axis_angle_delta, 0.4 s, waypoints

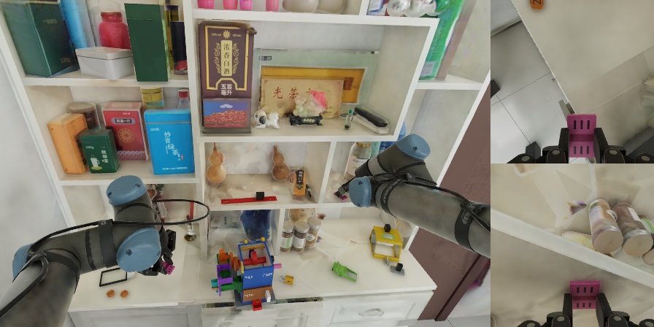R 639 -321 270, 47 27 -84, -49 87 0, 25. L 423 269 187, 18 -12 -98, 87 -45 21, 25. Camera -95 108 817, 86 -9 -50, -8 -100 3

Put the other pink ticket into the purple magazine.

right gripper: 0.0
left position: 0.8 -5.6 -0.3; rotation: -0.02 0.11 -0.99 20.1; gripper: 0.0
